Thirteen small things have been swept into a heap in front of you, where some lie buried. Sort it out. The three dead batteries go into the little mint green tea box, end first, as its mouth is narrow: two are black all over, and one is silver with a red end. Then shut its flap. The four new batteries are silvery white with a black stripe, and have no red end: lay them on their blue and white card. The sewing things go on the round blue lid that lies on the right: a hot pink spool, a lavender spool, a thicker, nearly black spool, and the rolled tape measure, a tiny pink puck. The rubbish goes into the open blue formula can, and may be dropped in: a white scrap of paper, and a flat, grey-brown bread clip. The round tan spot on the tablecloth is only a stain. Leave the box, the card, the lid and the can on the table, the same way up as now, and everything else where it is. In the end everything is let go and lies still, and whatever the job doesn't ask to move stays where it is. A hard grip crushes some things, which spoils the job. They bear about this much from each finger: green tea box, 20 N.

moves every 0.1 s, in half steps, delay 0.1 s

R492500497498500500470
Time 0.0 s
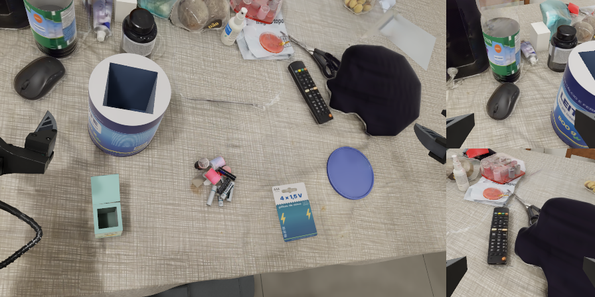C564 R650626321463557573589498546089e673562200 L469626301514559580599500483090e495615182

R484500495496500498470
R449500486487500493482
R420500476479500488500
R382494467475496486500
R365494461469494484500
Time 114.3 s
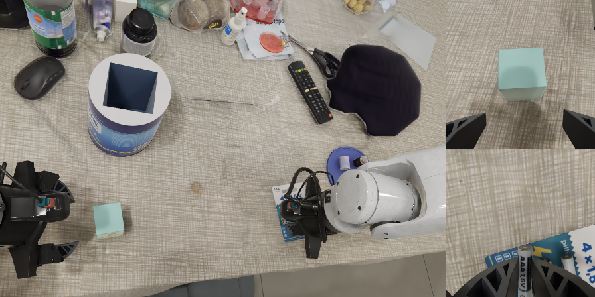C564 R596673273499600500504500600009e650552280 L490657268552585509518500402071e444580186

R539514483498462500492
R527528488500480498492
R510528497500492498492
R504522496
R498512502
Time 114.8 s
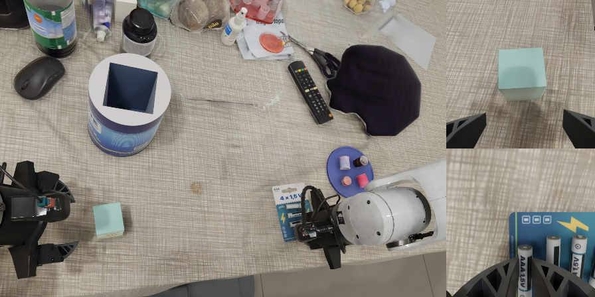C564 R604677270500600500480501598009e647548282 L490657268552585509518500402071e444580186

R496506502
R496502502502498502514
R496500502502498502505
Re492494505
Re492494505
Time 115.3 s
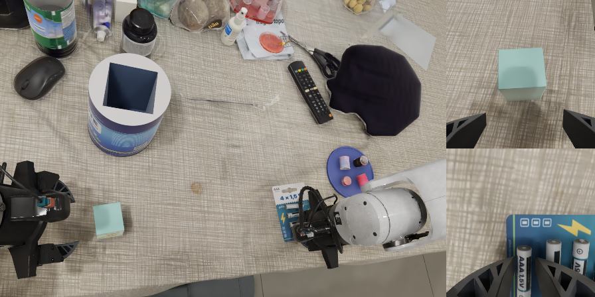C564 R604679270500600500480500598015e647549282 L490657268552585509518500402071e444580186

hold
hold
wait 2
R500488500
R500476500
R500446500
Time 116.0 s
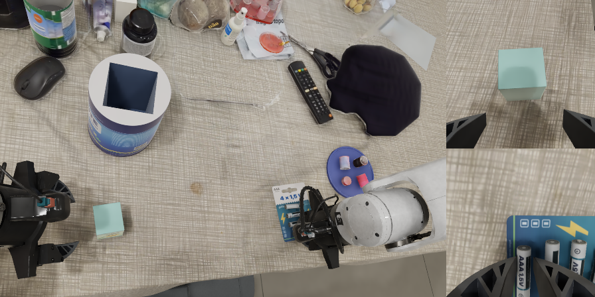C564 R604677270499600500479499598014e646547282 L490657268552585509518500402071e444580186

R502422498
R500436500
R502462498
R502484498
R502494498
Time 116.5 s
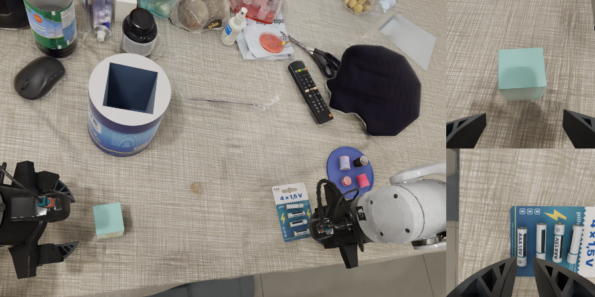C564 R604664270499600500479499598014e650537278 L490657268552585509518500402071e444580186

hold
hold
hold
hold
hold
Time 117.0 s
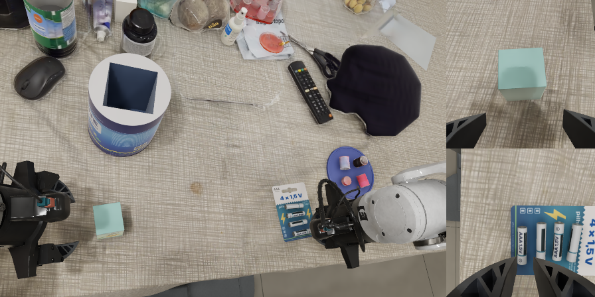C564 R604663270499600500479499598014e650536278 L490657268552585509518500402071e444580186

hold
hold
hold
hold
hold
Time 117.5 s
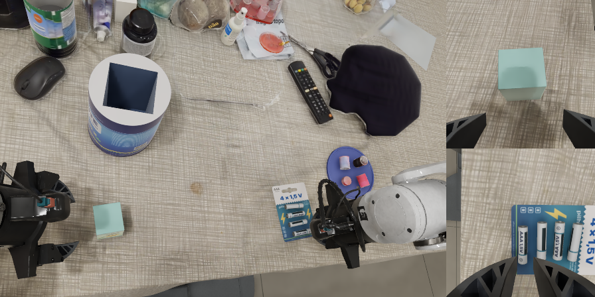C564 R604663270500600500479500598014e650536278 L490657268552585509518500402071e444580186

hold
hold
hold
hold
hold
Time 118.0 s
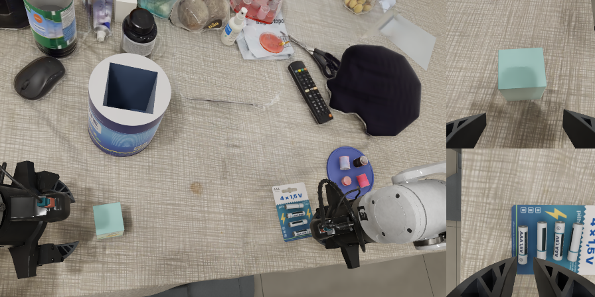C564 R604663270500600500479500598014e650536278 L490657268552585509518500402071e444580186

done
